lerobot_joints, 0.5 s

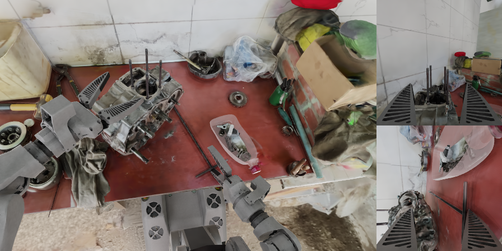R joints -146 3 -6 -133 77 -17 -1, 346 -65 66, 88 33 -35, -33 -13 -93, 118. L joints 111 38 -30 -126 -44 22 -45, 502 201 318, 69 -71 -9, -72 -70 1, 119. Camera 109 116 830, 45 -13 -88, -15 -99 8
{"right_j1.pos": -146.0, "right_j2.pos": 3.3, "right_j3.pos": -5.7, "right_j4.pos": -133.1, "right_j5.pos": 76.7, "right_j6.pos": -17.4, "right_j7.pos": -1.5, "right_grip.pos": 98, "left_j1.pos": 111.3, "left_j2.pos": 37.8, "left_j3.pos": -29.6, "left_j4.pos": -125.6, "left_j5.pos": -43.6, "left_j6.pos": 22.0, "left_j7.pos": -44.8, "left_grip.pos": 99}

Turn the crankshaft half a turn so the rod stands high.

{"right_j1.pos": -152.1, "right_j2.pos": 2.0, "right_j3.pos": -4.9, "right_j4.pos": -137.4, "right_j5.pos": 77.8, "right_j6.pos": -17.4, "right_j7.pos": 0.3, "right_grip.pos": 100, "left_j1.pos": 111.3, "left_j2.pos": 37.8, "left_j3.pos": -29.6, "left_j4.pos": -125.6, "left_j5.pos": -43.6, "left_j6.pos": 22.0, "left_j7.pos": -44.8, "left_grip.pos": 100}
